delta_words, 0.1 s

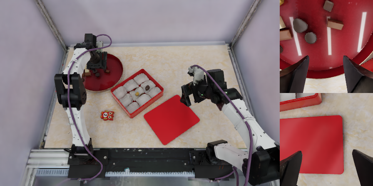R 216 792 422, -46 71 54, 84 14 53, 88. L -268 864 651, 5 92 39, 100 -3 -7, 61. Camera 959, -3 87 49, 100 3 0

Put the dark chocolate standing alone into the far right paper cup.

R right 0 tipaway 0 open 1 L left 33 down 21 away 10 tipnear 1 ccw 5 tipleft 2 open 1
